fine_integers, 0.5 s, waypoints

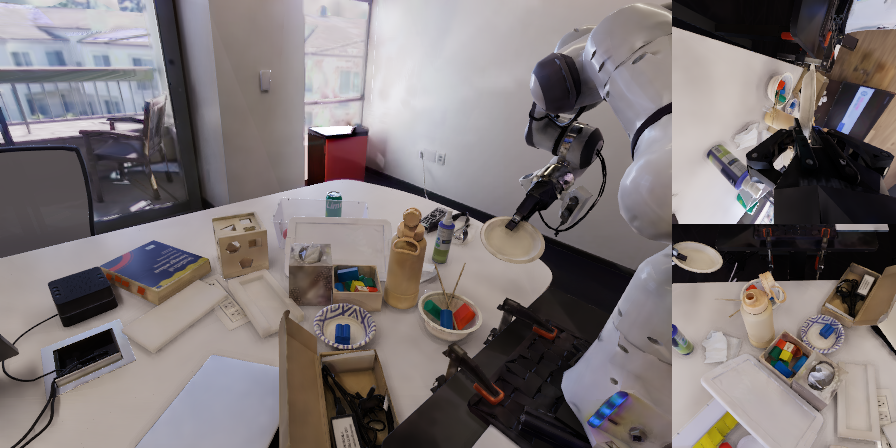R 335 -360 222, 7 86 -51, -21 51 83, 13. Camera 36 535 641, 66 -59 -46, -66 -75 4
33511,-36041,22163,-2239,25885,14626,1332

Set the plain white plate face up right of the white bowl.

32611,-40845,15513,2889,24694,13147,1310
